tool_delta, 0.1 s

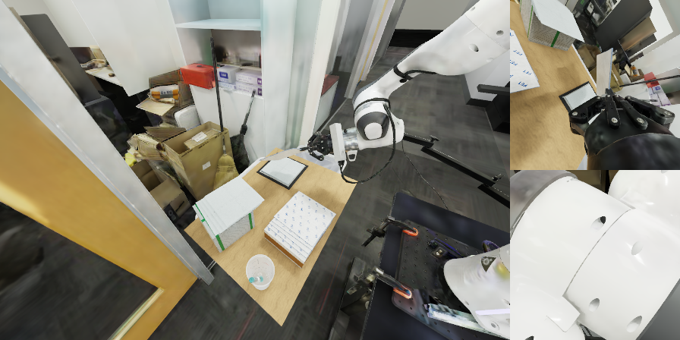R 189 496 624, -82 46 34, -9 -69 72, 2. Camera 753, -4 70 71, 100 5 0

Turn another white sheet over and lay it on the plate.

R477507520492488474498
